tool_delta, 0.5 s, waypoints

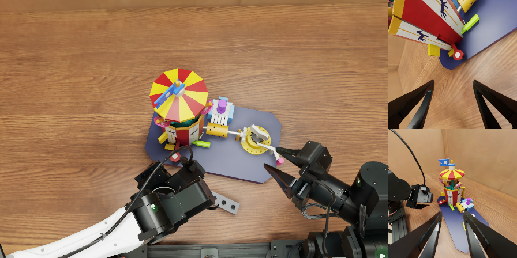R 159 631 156, -74 31 60, 63 2 77, 39. L -76 778 157, -11 77 63, 61 55 -57, 69. Camera 886, 0 94 33, 100 0 0

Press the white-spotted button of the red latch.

R500500500500500500501 L498499500501499500501
